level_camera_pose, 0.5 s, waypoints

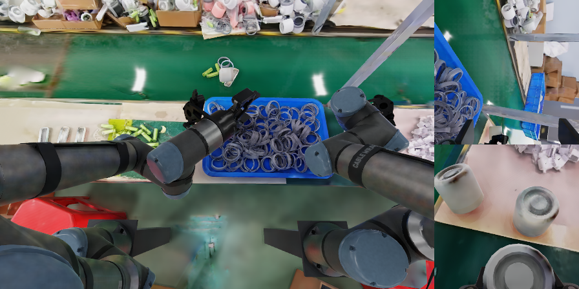R 511 678 318, 60 79 10, 16 0 -99, 57. L 100 497 312, 67 33 66, 20 -94 26, 81. Camera 747, 0 93 36, 100 0 0
R628670330560579510516500401057 L525624328567533566520406526081

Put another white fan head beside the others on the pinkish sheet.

R628675330558581510516500401017 L525624328567533566520406527081
